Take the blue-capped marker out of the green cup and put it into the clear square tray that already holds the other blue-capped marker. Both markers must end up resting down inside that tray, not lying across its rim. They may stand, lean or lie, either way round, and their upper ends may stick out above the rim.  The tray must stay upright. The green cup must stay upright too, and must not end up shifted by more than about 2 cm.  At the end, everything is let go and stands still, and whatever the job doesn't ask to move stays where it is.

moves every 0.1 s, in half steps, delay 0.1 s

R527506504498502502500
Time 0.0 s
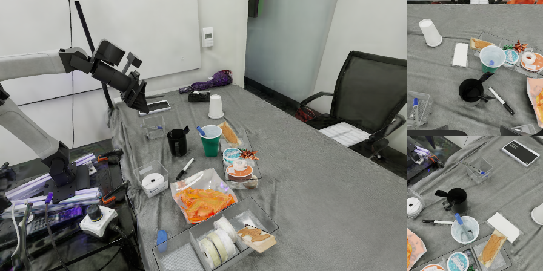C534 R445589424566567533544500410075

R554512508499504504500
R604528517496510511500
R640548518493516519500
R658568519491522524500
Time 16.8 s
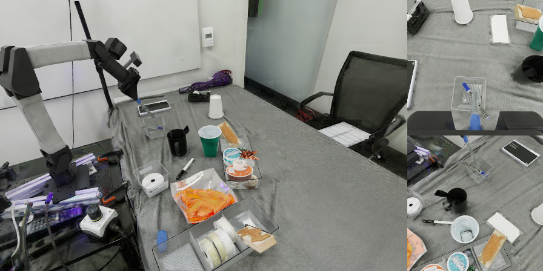C534 R423597464551581530537511408014

R502504498
R500504498
hold
R500504498
R500504498
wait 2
R500528500
R500552500500498502490
R504582499
R510590502
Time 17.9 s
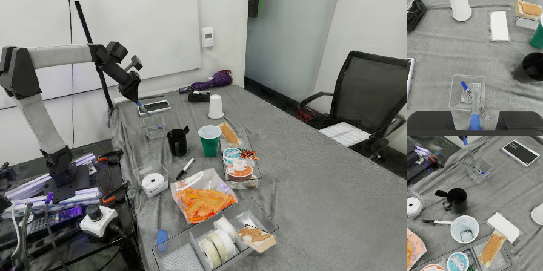C534 R423603463550582528537509408014

R518572512508498499490
R527556518512498496490
R530540522512496496490
R525540521510496497490
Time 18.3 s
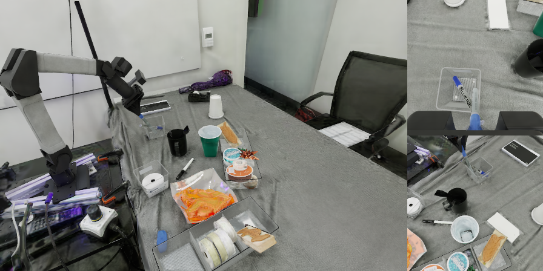C534 R423616462549583527536509407014

R517534518506496499490
R512530514504496499490
R510520513504496499490
R507514509
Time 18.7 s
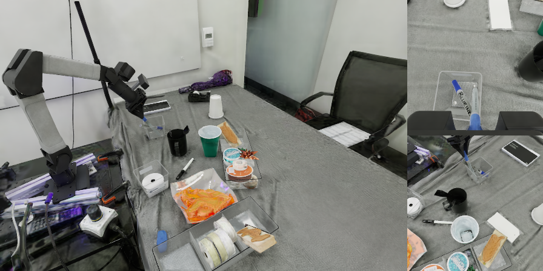C534 R425620463550582528536510407014

R505510505
R505510503
R502510502
R502510502
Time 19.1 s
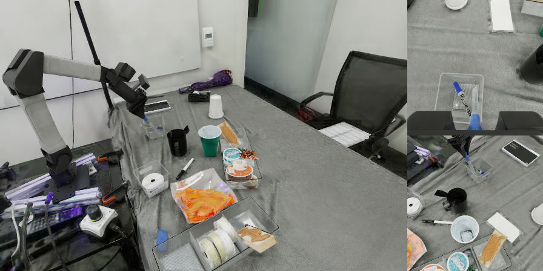C534 R426621464550581530537511408014

R500508502
R498504502
hold
hold
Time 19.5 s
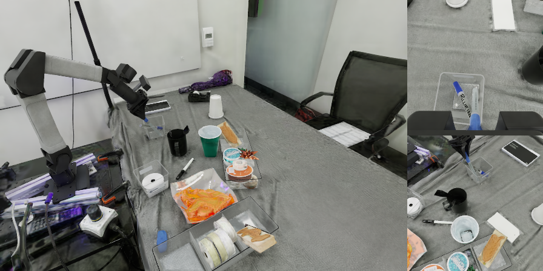C534 R426622464549581530538511408014

hold
hold
R500500498500500500540
R498498498500500500540
R497496496500500500540
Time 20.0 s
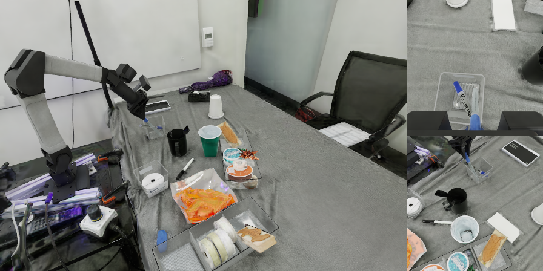C534 R426622464549581530538512408029

R497494496500500500534
R484474490500500500515
R473456482500500500508
R464418477
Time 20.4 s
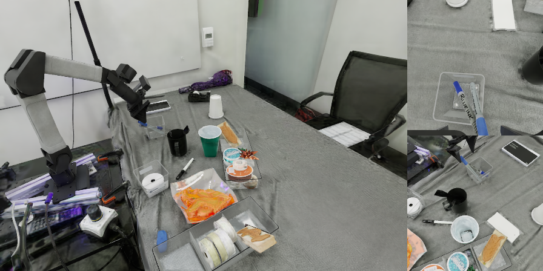C534 R426622464549582530538511408075

R462386473
R469384482
R478396487
R483438482
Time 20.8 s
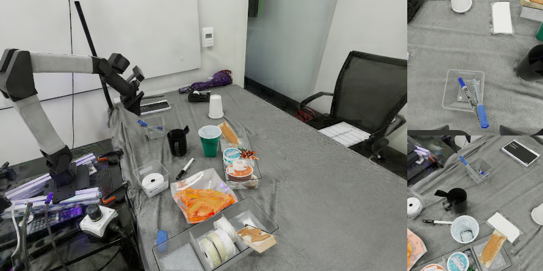C534 R422609462549581532539513409074

R485470480494504503500
R487484482494504501500
R490480489
R493478495
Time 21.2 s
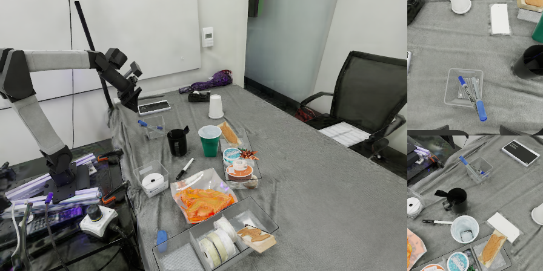C534 R421606460548582530538511408074

R495476497
R498476498
R500480498
R500486498
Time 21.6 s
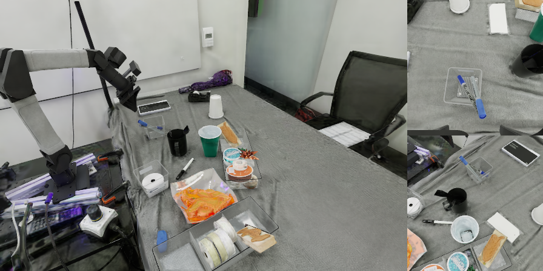C534 R420605460549582529538510408074

R500494500
hold
hold
hold
